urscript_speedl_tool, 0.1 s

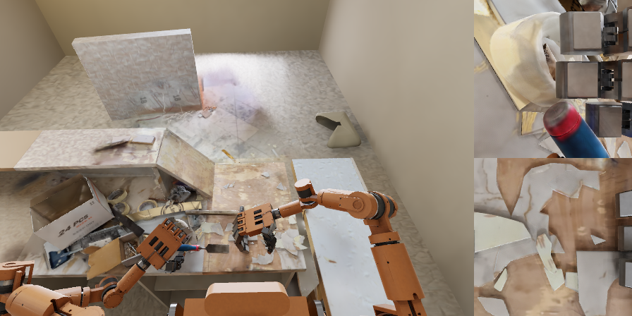R 98 1067 426, 50 82 -30, 52 -55 -65, 81, tips -130 -42 141, -185 -135 129, -162 -163 120, -134 -186 108. L -261 1038 414, -5 99 16, -13 -17 98, 13, tips -136 64 125, -132 103 116, -85 106 114, -60 128 102. Camera 1129, -1 74 67, 100 2 0

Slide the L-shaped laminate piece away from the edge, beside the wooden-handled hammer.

speedl(in_tool([0.033, -0.019, -0.009, 0.00, 0.00, 0.00]), a=5) # right
rq_move(76) # right
set_thumb([0.000, 0.000, 0.000]) # right
set_index([0.000, 0.000, 0.000]) # right
set_middle([0.000, 0.000, 0.000]) # right
set_ring([0.000, 0.000, 0.000]) # right
speedl(in_tool([-0.052, -0.010, 0.013, 0.06, -0.03, 0.06]), a=5) # left
rq_move(230) # left
set_thumb([0.000, 0.000, 0.000]) # left
set_index([0.000, 0.000, 0.000]) # left
set_middle([0.000, 0.000, 0.000]) # left
set_ring([0.000, 0.000, 0.000]) # left
